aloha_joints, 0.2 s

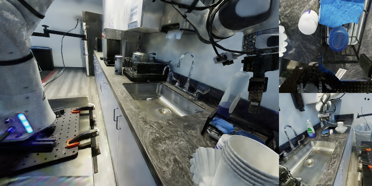R joints 3 40 -36 -87 12 132 40, 666 -355 166, 8 -26 -96, 95 30 0, 66. Camera 194 -470 308, 43 81 -40, 90 -42 11
[0.055, 0.691, -0.626, -1.524, 0.211, 2.309, 0.706, 0.75]

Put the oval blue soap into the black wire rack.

[0.072, 0.678, -0.639, -1.545, 0.204, 2.311, 0.710, 0.75]
